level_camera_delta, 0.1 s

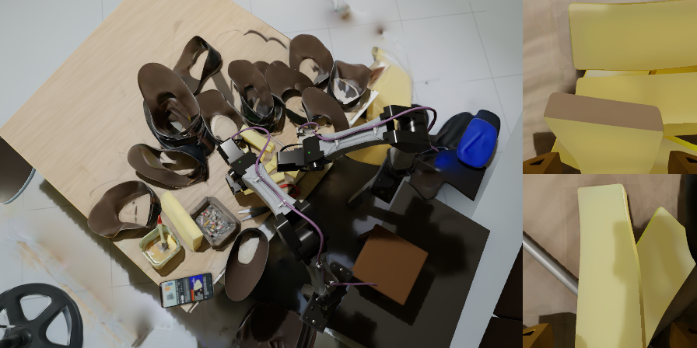R 140 1224 374, -1 96 29, 100 -1 5, 56. L -53 1220 301, -5 100 8, 89 1 45, 50. Camera 1251, 0 97 26, 100 0 0

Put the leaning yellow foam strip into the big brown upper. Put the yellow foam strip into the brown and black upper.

R497501502500501501499 L500502500500500500499
